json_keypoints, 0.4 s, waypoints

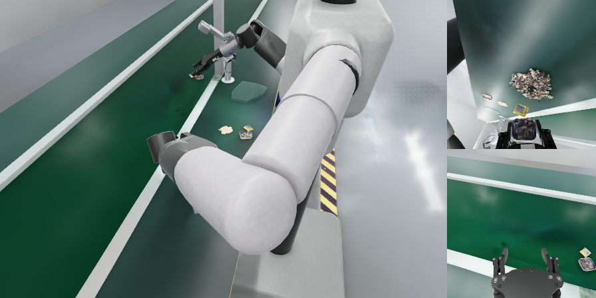R 468 -327 140, 80 20 -57, 25 -97 1, 70. L 305 125 94, 8 -73 -68, 86 40 -33, 50. Camera 65 684 663, 20 -71 -67, -96 -27 0
{"right": {"points": [372.0, -351.4, 208.2, 456.4, -283.4, 139.6, 479.0, -371.0, 140.3]}, "left": {"points": [295.7, 212.2, 175.8, 334.7, 138.8, 82.5, 275.1, 111.1, 105.3]}}

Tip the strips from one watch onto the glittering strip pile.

{"left": {"points": [276.0, 236.9, 149.7, 324.2, 143.9, 84.1, 273.1, 122.1, 103.9]}}
